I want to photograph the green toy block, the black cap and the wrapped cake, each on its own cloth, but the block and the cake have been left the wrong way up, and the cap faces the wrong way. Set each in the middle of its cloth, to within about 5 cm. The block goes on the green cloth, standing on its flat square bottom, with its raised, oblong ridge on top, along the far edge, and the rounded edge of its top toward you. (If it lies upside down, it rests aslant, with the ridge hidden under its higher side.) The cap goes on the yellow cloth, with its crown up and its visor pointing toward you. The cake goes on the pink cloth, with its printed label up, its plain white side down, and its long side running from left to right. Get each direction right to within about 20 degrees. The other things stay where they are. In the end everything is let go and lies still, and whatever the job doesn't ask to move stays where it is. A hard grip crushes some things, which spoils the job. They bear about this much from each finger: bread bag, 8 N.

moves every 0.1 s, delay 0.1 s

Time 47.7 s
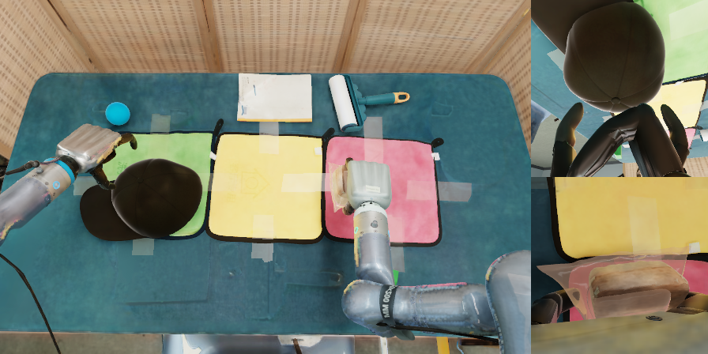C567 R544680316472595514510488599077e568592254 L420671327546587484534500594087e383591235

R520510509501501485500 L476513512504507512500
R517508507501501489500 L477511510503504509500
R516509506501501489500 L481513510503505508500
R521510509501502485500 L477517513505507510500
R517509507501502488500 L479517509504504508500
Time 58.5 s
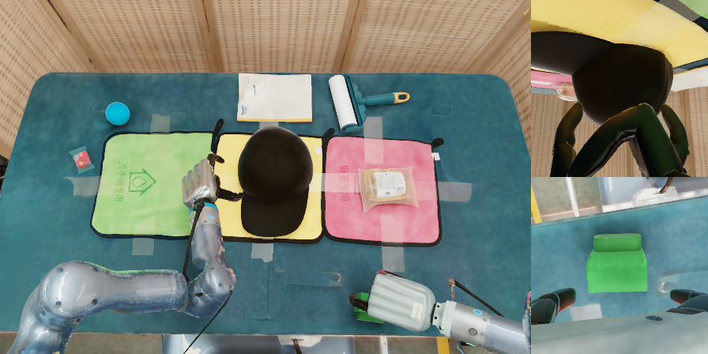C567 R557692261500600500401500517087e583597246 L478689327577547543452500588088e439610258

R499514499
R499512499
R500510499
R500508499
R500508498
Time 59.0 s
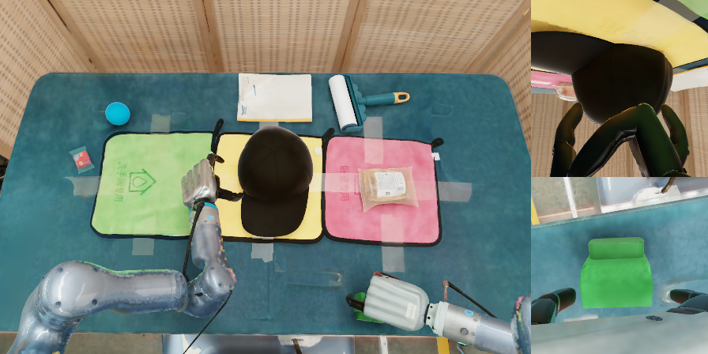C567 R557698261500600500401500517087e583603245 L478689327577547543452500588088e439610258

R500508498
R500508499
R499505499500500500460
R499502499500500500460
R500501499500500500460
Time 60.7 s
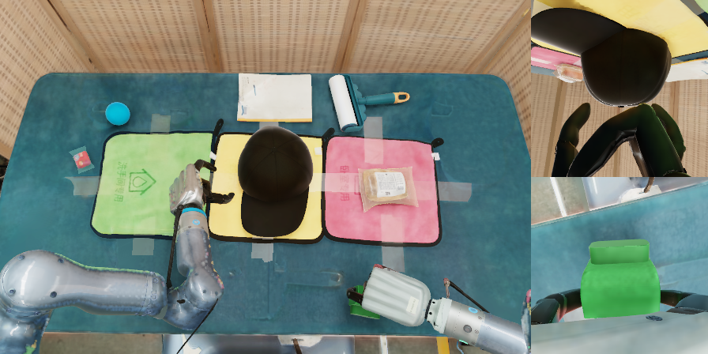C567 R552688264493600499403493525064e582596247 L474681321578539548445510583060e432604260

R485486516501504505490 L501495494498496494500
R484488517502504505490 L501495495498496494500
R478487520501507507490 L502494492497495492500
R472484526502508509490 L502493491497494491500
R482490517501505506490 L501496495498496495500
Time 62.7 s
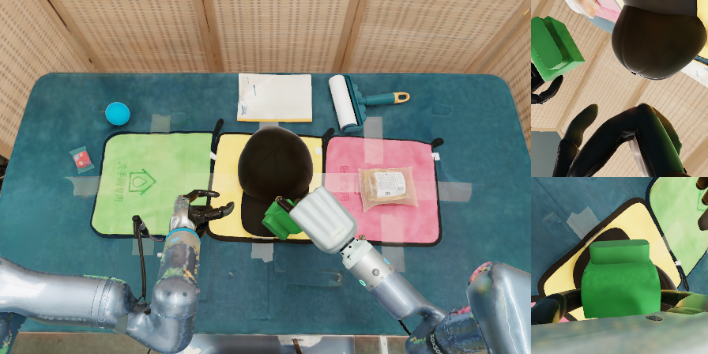C567 R512668300454586522435450557064e570599253 L476670307571511570437555555050e419603258

R483490514503505506490 L503497494498497494500
R486492511503504505490 L502497494497496494500
R486491514504504504490 L502496493497495492500
R484490513503503504490 L502495493497495493500
R488491511503503504490 L501496495498496494500
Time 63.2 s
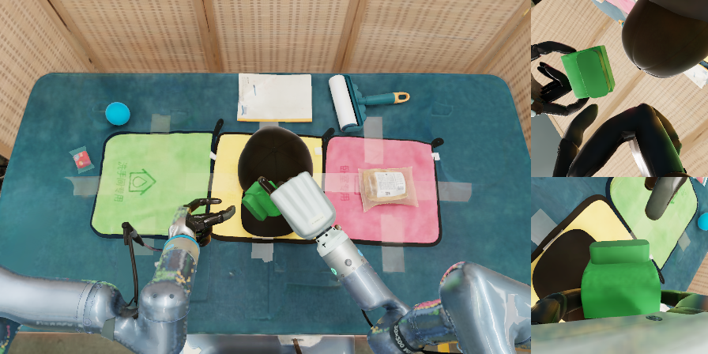C567 R503664307449580531444442559064e565604254 L477668304566506575441565547050e417605257

R493495506502502502490 L501497497499498497500
R494496504501502502490 L501498497499498497500
R494494506 L501497496498497496500
R493494506502501502490 L501497496498497495500
R494494506503501502490 L501498496499497496500
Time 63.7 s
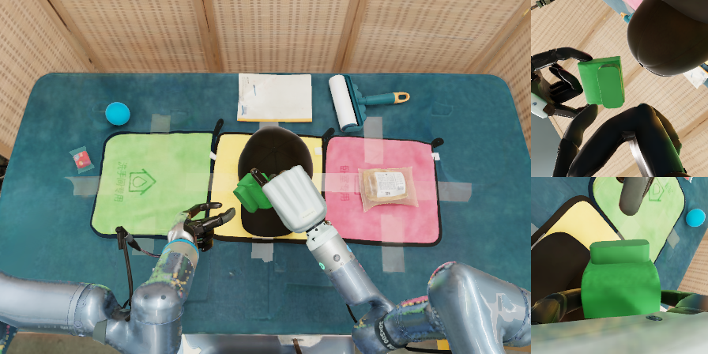C567 R499662310447578534448439560064e563606254 L478666302562504578443571542050e415606256

R494495505502502502490 L501498496499498496500
R494494506502502501490 L502498496498498496500
R495494505 L502498497498498496500
R497496503 L501498499
R499497502
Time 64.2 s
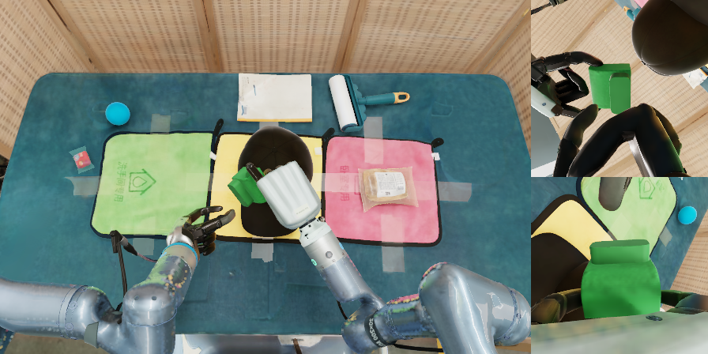C567 R497661312447576537451437560064e561607254 L478665300559502580446575538050e414607255

R499497501
R499497501
R499497501
R500498501
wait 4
L506502507500496501500
L511503514499493501500
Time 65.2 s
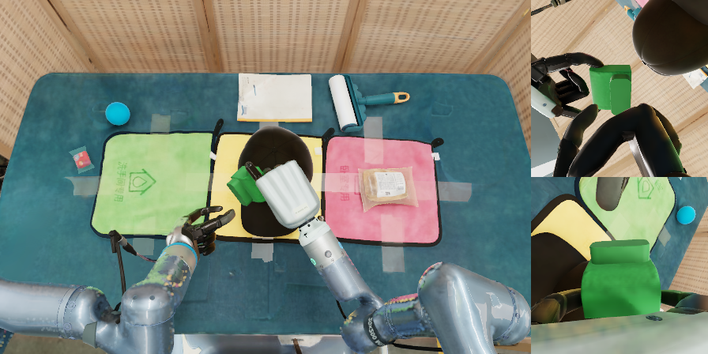C567 R497661312446576537451436559064e560607254 L478665301558502581446575537050e414607256

L512501511499495501500
L509501509499497501500
L507501509
L507501508500499500500
L506501505
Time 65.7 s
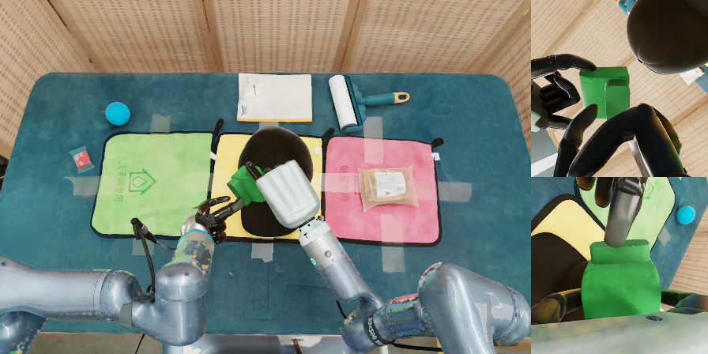C567 R497661313446576537451436559064e560607254 L482666306552504585442575532050e422607258

L506501504
L505500506
L505500506
L505500506
L505501504
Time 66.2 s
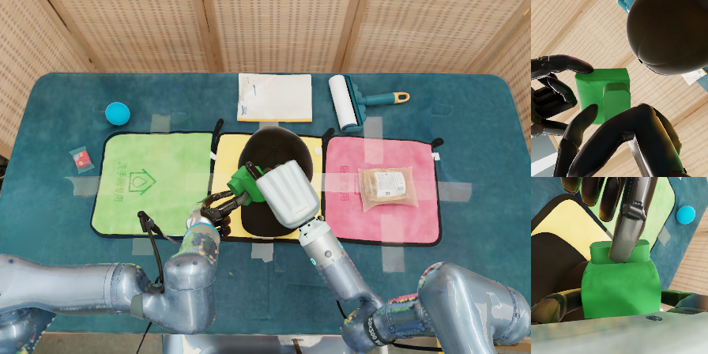C567 R497661313446576537451436559064e560607254 L484666309552503585442575532050e424606258

L504501502500500500460
L503500500500500500460
L502500500500500500474
L499501499499500501492
L499501499499500501492
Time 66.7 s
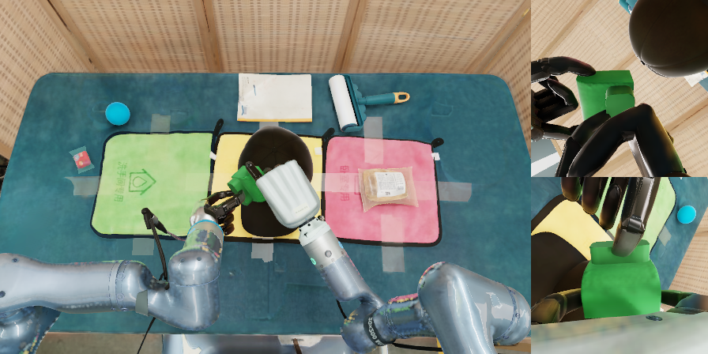C567 R497661313447576537451436559064e560607254 L486666310552503585443575532013e426606259

L499501499500499500493
hold
hold
hold
hold
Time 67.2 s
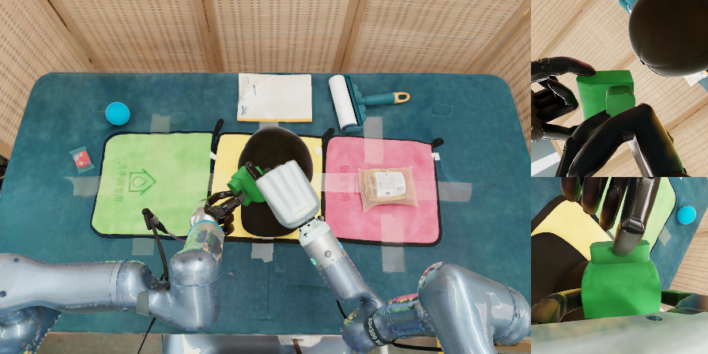C567 R497661312447576537450436559064e560607254 L485666310552503586443575532013e426606258

hold
L498503501500500500531
L497504501500500500531
L497504502501502499519
L501502502504505496505
L502501502504506496500
L502501503503505496500
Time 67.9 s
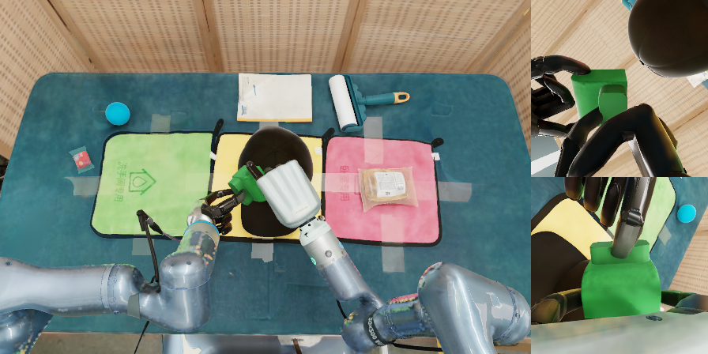C567 R497661313447576537451437560064e560607254 L485667311555499584446576536030e422608257

L502500502502503498466
L501500501501501499466
L498501500500500501489
R501498501 L496502501500499501494
R501498501 L496502501500499501494
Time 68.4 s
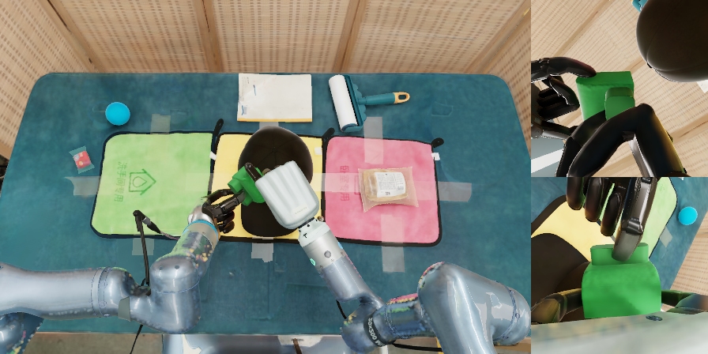C567 R497661312447576536450437559064e560607254 L486667311558495581450577540011e419609256

R501498501 L496502500500499501494
R501499501 L496502500
L496502500
L496502500
L496502500
L496502500
L496502500
L496502500
L496502500
L496502500
L496502500
L496502500
L496502500
L496502500
R500500501500500501535 L496502500
R500500501500500501535 L496502500
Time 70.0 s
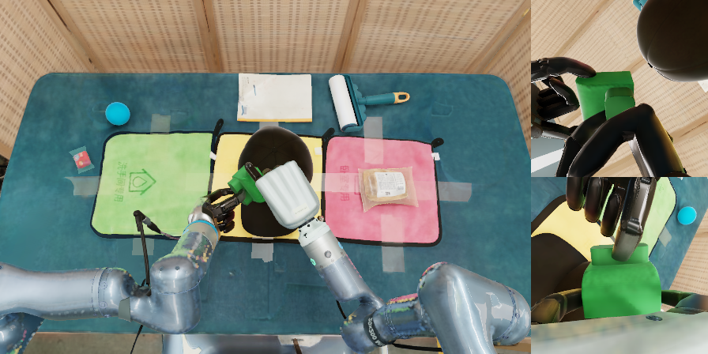C567 R497661312446576537451436559064e560607254 L486667312558495581450577541011e419609256

R501500500500501500526 L496503499
R498508496498499499506
R498507497
R499505498 L501498501
R499503498 L501499501
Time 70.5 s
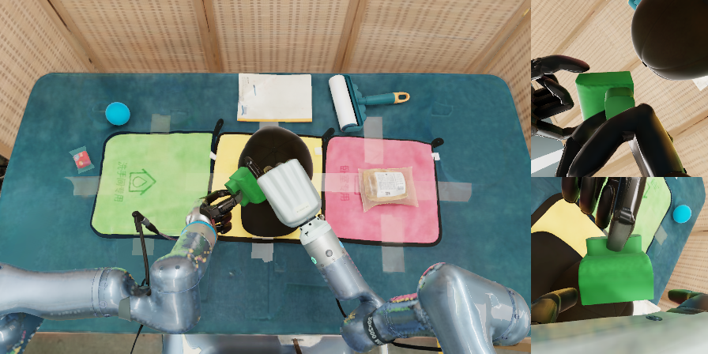C567 R497660313446575538452435559084e560607254 L485668311557496582449576539011e419609256

R499502498
hold
R509490494499501500500
R519480488
R525472489501503500500
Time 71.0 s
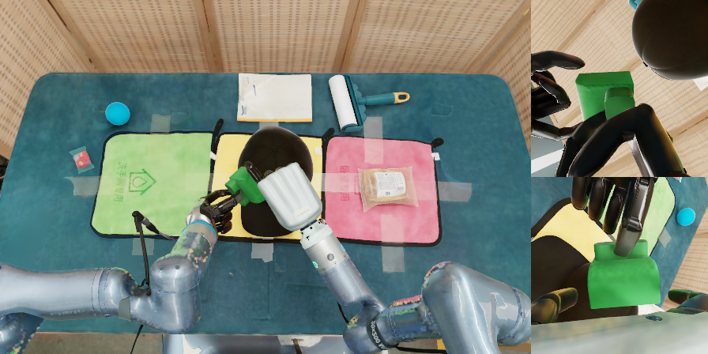C567 R499659310446576536452436560084e562605254 L485668311557496582449576539011e419609256

R528477488500504500500 L493501496500504504494
R530481486499503501500 L486502492500507509494
R533484487499504501500 L481504491500507511494
R534490487499505501500 L482505496501508511494
R535497487499505501500 L482506501501508510494
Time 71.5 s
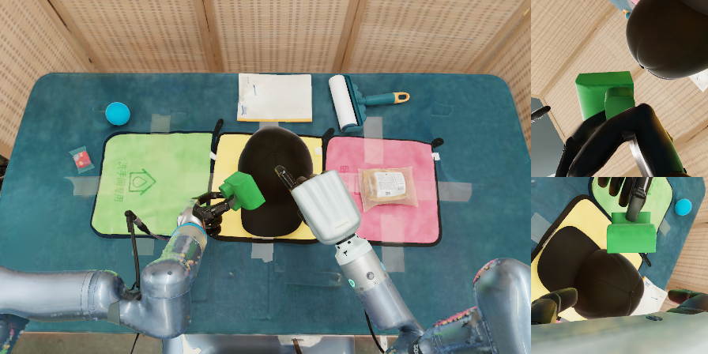C567 R513649303447576538456437564084e572597252 L480668309565503576445570545011e416606256

R536501487499505501500 L482506504500507510494
R535501487499505501500 L483506505500507510494
R535502487498506501500 L484506507500507510494
R535502486498506501500e528502480 L485505508501508510494
R521501492499503501500e522502484 L490503505501504506494
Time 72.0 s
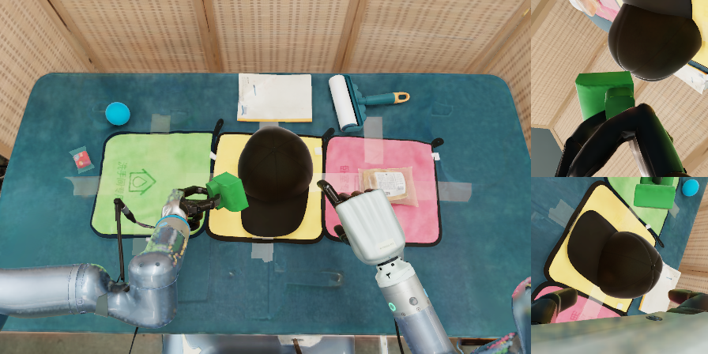C567 R530650296449576540463439570084e581597247 L472671311574515566440559554011e413602256

R522501492499503501500 L491503505500504506494
R527502489499505502500 L488505505500507509494
R536503487498507502500 L485504508501507510494
R522501492499504501500e518499483 L491503505501504506494
R522501492499504500500e519498480 L492502505501504506494
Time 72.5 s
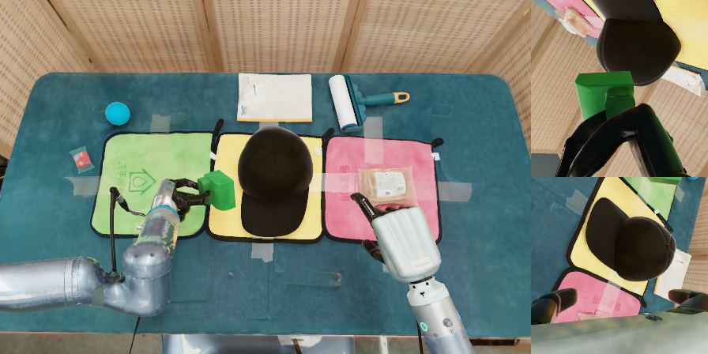C567 R542652290450576542470440574084e591598239 L467673314578525558439550561011e412599257

R528502488499504502500 L489504505500507509494
R536503486498506502500 L486504508501508511494
R522501492499504500500 L491502505501504506494
R522501493499504501500 L492502504500504506494
R528502489499505502500e516498476 L489504506500507509494
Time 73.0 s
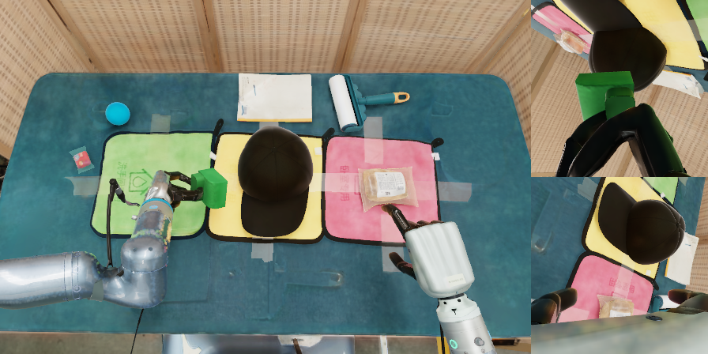C567 R554653285451576543477441577084e598597230 L462675317579535550439541568011e412597257

R537503486499507501500e518496471 L486505508501508510494
R535503486499506502500 L487505507501508510494
R535503487499506501500 L487504507501507510494
R536503486499506501500 L487504507501507510494
R522501491499504501500e508495482 L492502505500505506494
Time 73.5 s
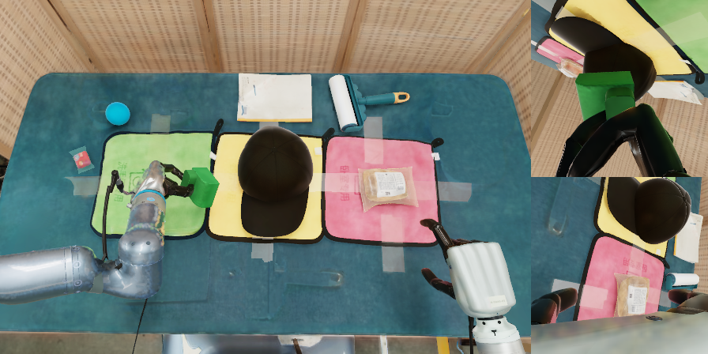C567 R571655278453575546487443581084e604596220 L456678320578548539443530577011e412595257

R522501491499504500500e508495480 L492502505500505506494
R528501489499505502500 L489503506501507509494
R536503486499506502500 L486504507501507511494
R522501492500504500500 L492502504500504506494
R523502492499504500500 L493502504500505506494
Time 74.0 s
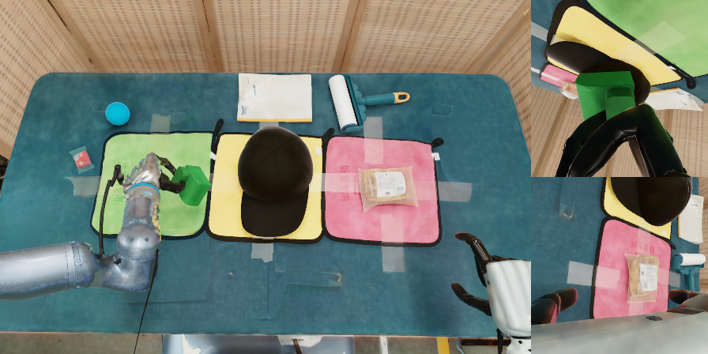C567 R583656273454575548495444583084e607595211 L452679322574559531448522583011e413594258

R529502489499505502500e505496481 L490504505501507509494
R537503486499507501500e505496477 L486504508501508510494
R522502491499504500500 L492503504500505506494
R508500497 L490504505501506508494
L484506508501510513494
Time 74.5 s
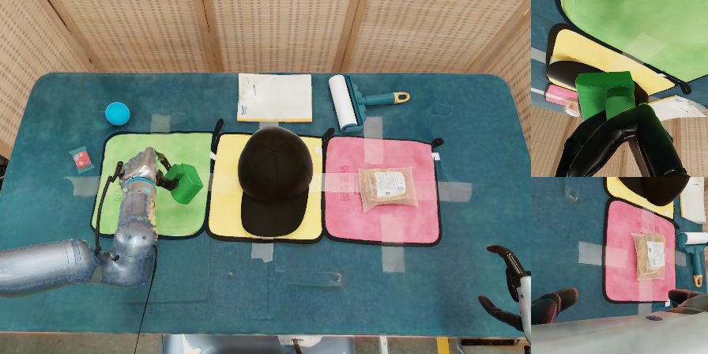C567 R595657268456575550502445584084e609594205 L447681325569569524455514588011e413593258

L480508510501512516494
L482508510501512515494
L482508510501512515494
L481508510500512516494
Re501499494 L480508510500512516494
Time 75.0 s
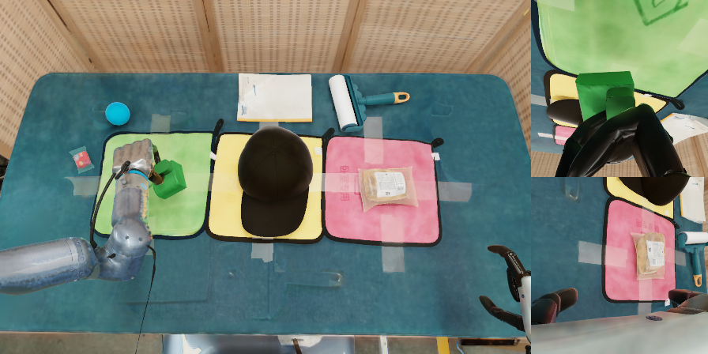C567 R595657268456575550502445584084e609593205 L437684330552585513472503596011e414594258

Re501499493 L481509510501512515494
L481511509501512515494
L482512507500511514494
L487509505500507509494
L492510503500505506494
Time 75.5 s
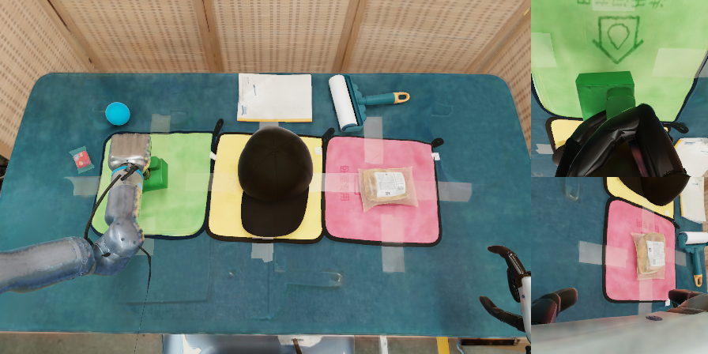C567 R595657268456575550502445584084e609593203 L429688335530595506492497600011e416597258

L494512501500504506494
L495512500500504505494
L496509500500503504494
L496508500500502504494
L496508500499503504494
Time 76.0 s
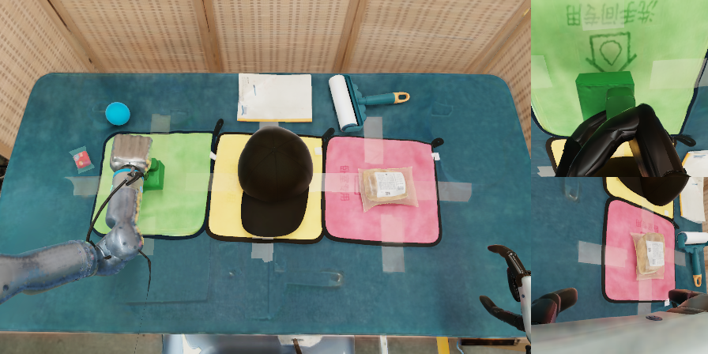C567 R595657268456575550502445584084e609593203 L426693337522597505499495600011e417601258

L497508500499503503494
L496508501500502503494
L498506499
L498503498
L498501499
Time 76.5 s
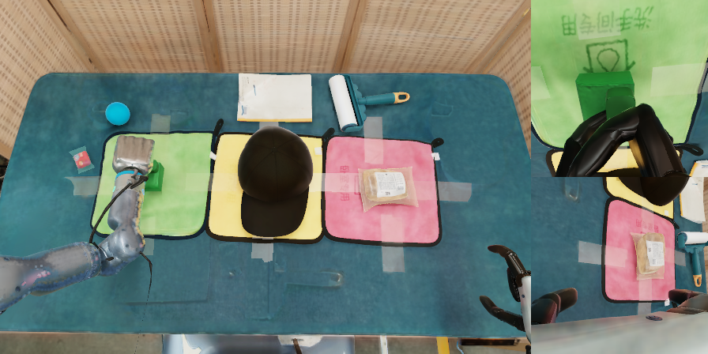C567 R595657268456575550502445584084e609593203 L425695337518598504503496600011e418604258

L498501499
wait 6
L501505500
L501508500
L501510499
L501506500
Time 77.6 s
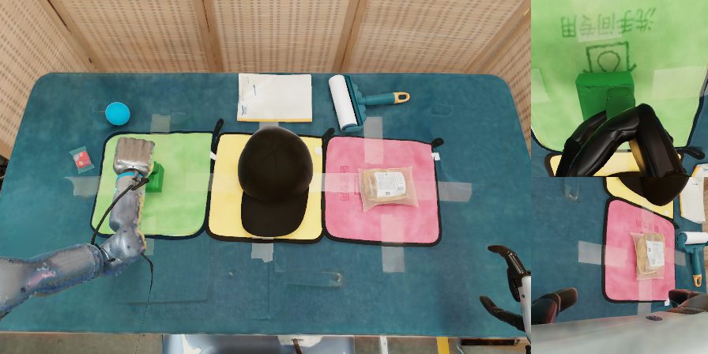C567 R595657268456575550502445584085e609593203 L425697337518598504503496600011e418605257

L501506500
L501506500
L502508499
L502508499
L501506500
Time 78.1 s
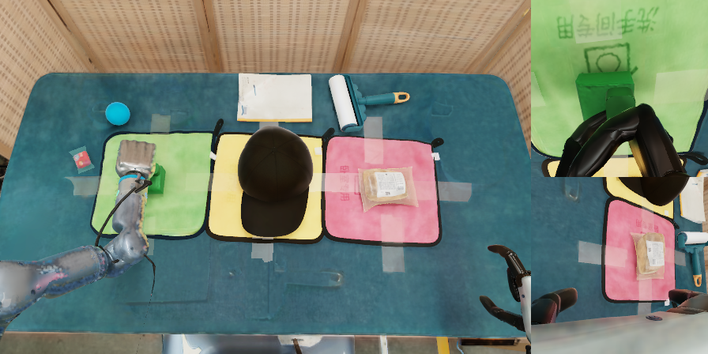C567 R595657268456575550502445584085e609593203 L425700337518598504503496600011e419608257

L501503500
hold
hold
hold
L501500500500500500540
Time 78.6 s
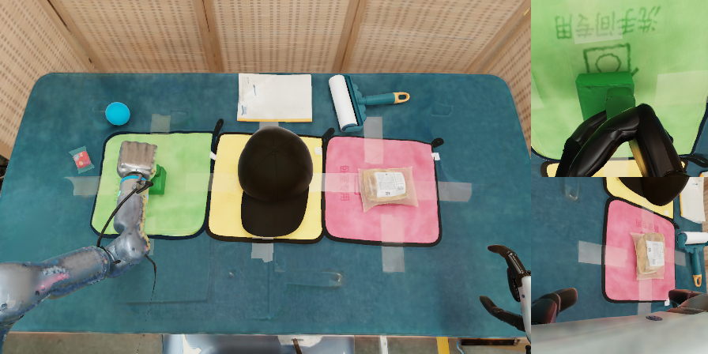C567 R595657268456575550502445584085e609593203 L425701337518598504503496600011e420609256

L501500500500500500540
L500500500500500500538
L501501499499500500520
L501503498499500500510
L501503497
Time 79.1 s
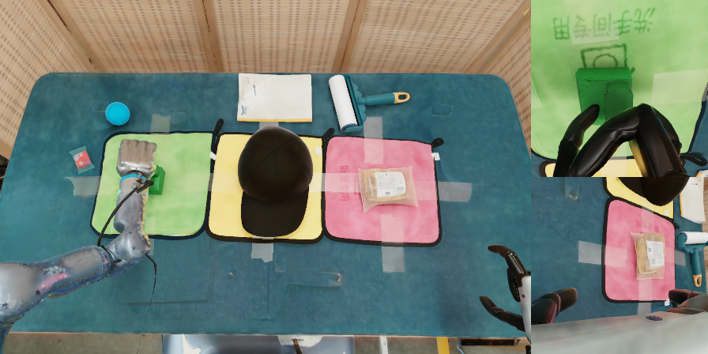C567 R595657268456575550502445584085e609593203 L425700338517598505503495600049e420609257

L501503497
L501503497
L501503497
L501503497
L498480494500501498506
L494457491502501496506
L484443488507500495512
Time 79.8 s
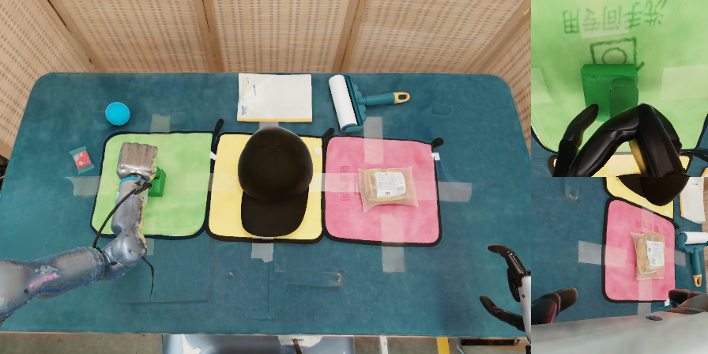C567 R595657268456575550502445584085e609593203 L426697334520598502504497600051e416605256

L482445480509500493511
L484464471508501493516
L485474472509501493513
L487481470508501493509
L489486482506501496505
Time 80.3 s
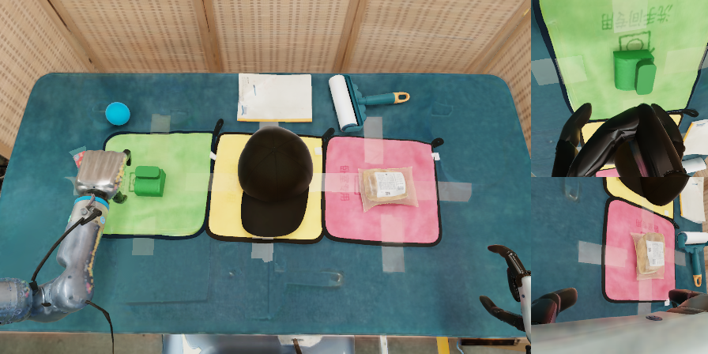C567 R595657268456575550502445584085e609593203 L420679321534593513504485599068e399591250

L490486483507501496514
L490483476508502493513
L486482470508502492508
L489486482506501496500
L490487481507502496513
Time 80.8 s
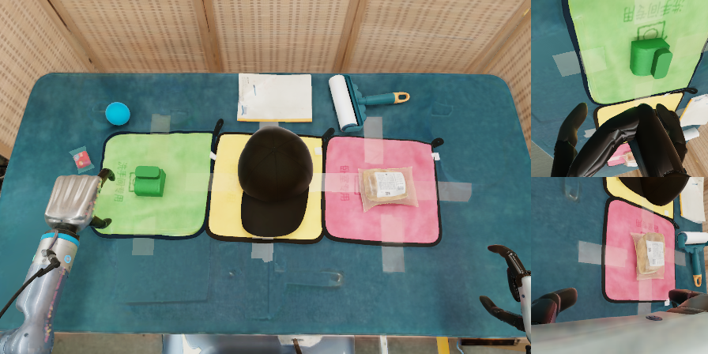C567 R595657268456575550502445584085e609593203 L416674308546587521504475597078e387591240

L491483475509503493513
L485483469509503493508
L491487481506502495500
L491487480506502496500
L491483475508504493500e485502471
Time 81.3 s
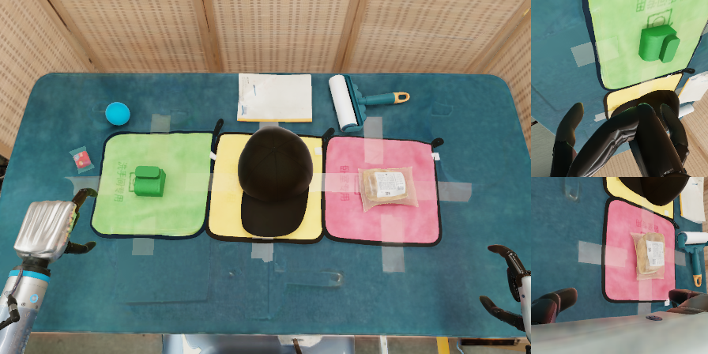C567 R595657268456575550502445584085e609593203 L412668296557578527504464593087e379592230

L487484470508503493500e485502468
L490488480506502497500
L493489484506503497500
L494489485506503496500
L492491485505502498500
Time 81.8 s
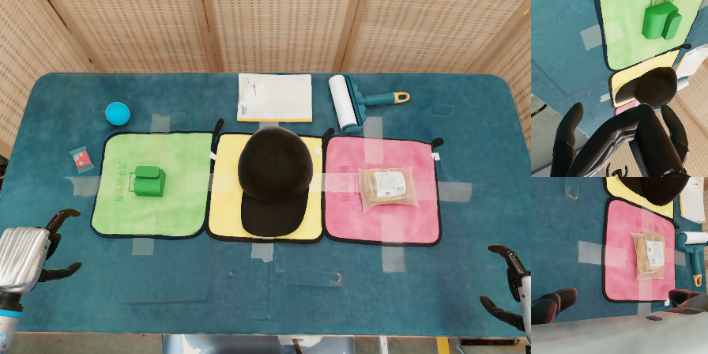C567 R595657268456575550502445584085e609593203 L408663284567568531504455589087e374593219

L495491488504502498500
L496492491504502498500
L497493493503502499500
L498494494503501499500
L498494495503501499500
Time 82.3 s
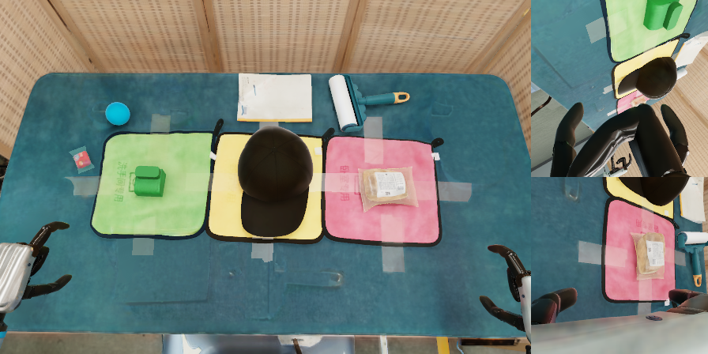C567 R595657268456575550502445584085e609593203 L407661278570564532505451587087e373594215

L497494495503501499500
L497494494503501499500
L498496496
L499497499
L500497500
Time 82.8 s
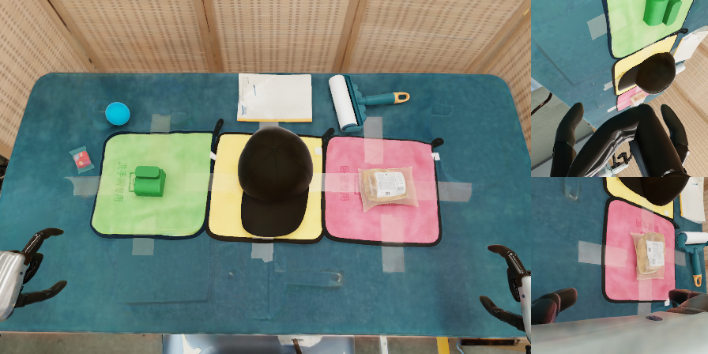C567 R595657268456575550502445584085e609593203 L405660276572561533504449586087e372595212

L500496501
L500497501
L500498501
L500498501
hold
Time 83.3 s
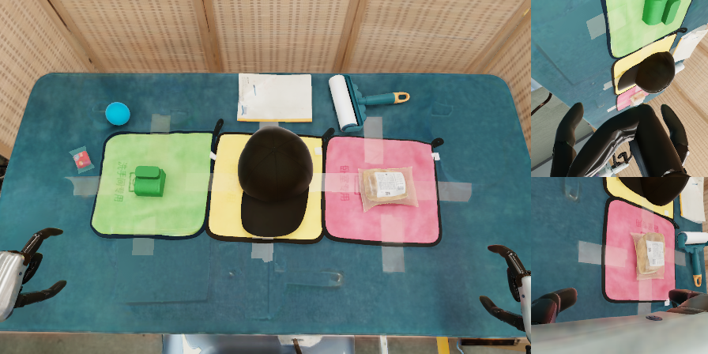C567 R595657268456575550502445584085e609593203 L405659276572561533505448585087e372595212

hold
hold
hold
hold
hold
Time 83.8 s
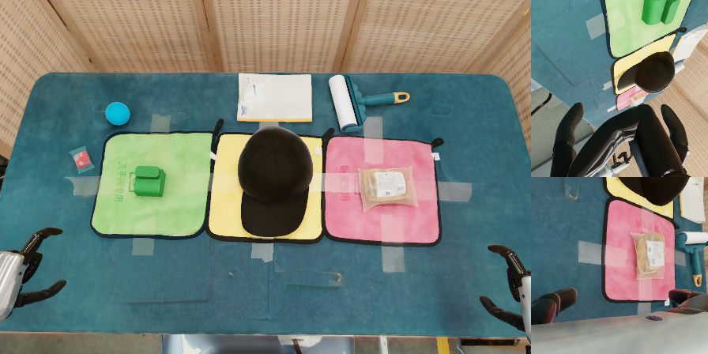C567 R595657268456575550502445584085e609593203 L405659276572561533505448585087e372595212

hold
hold
hold
hold
hold
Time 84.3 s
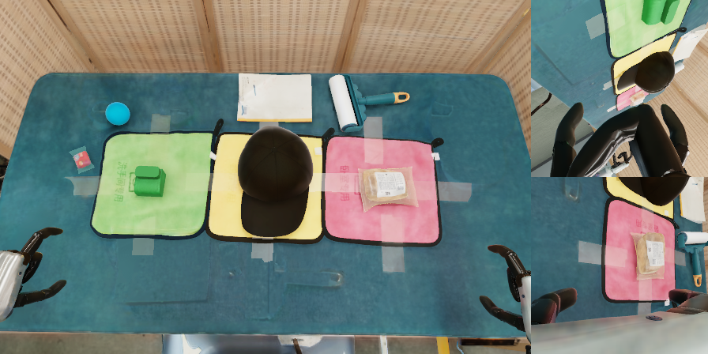C567 R595657268456575550502445584085e609593203 L405659276572561533505448585087e372595212

done
